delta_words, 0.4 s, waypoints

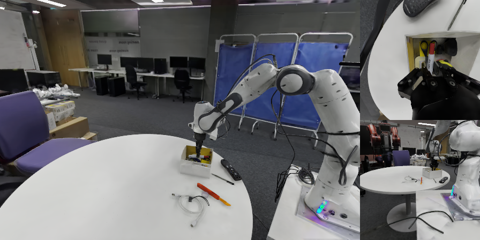R 138 604 939, 1 100 -1, -24 -1 -97, 28. Camera 681, 1 37 93, 100 -4 0

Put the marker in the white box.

R left 6 down 2 away 4 tipaway 1 tipleft 1 close 1
